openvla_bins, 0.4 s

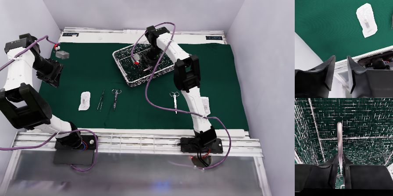R 37 -193 1022, -25 47 85, -46 -83 32, 8. L -442 -68 828, 8 29 95, 91 37 -19, 28. Camera 869, 0 -45 -89

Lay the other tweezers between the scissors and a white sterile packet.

128 129 130 127 128 128 0 128 128 128 128 128 128 82
